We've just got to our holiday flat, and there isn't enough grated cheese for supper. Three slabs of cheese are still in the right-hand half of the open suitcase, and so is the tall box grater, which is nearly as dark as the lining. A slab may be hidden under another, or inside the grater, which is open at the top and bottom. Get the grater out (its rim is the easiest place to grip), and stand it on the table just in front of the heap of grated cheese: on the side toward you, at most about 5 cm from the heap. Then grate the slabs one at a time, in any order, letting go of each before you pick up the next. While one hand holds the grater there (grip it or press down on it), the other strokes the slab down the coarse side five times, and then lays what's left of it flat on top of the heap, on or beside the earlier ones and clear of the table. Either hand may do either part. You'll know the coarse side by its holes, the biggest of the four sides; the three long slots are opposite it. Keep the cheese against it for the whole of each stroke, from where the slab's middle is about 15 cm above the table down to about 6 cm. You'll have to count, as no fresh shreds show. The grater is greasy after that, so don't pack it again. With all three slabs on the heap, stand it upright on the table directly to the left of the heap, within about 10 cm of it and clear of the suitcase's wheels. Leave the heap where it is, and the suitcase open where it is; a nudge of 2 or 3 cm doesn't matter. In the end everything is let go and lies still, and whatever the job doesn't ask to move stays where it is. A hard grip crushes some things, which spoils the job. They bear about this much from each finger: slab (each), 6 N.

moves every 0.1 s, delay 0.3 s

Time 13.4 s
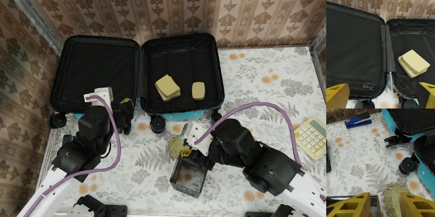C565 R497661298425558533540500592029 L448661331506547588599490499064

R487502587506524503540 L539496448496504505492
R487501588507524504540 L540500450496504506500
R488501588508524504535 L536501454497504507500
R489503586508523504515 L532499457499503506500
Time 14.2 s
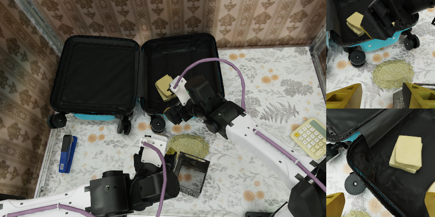C565 R491679341448567553572501570082 L485663294526559576595497470041

R491515544509510502500 L509493487503500503500
R492518536507508501500 L499493497504498503500
R494507528507506501500 L492492503504497502500
R496496524507505502500 L492491504504497502500
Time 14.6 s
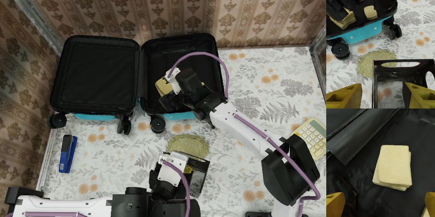C565 R488688356454566559579499562082 L495664282530562573593498464041

R497487521507505503500 L493491504505498502500
R497484520508505504500 L494491504505498502500
R498487519507505503500 L495492503504498502500
R499490517506505503500 L497495502503499502500
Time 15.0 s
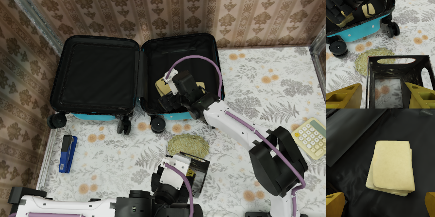C565 R487694359457568560580497560082 L495664281529562573593498464041

R499492515505504502500 L498498501
R500496510503503501500 L499502500
R501499506 L500503500
R501500502 L501502500
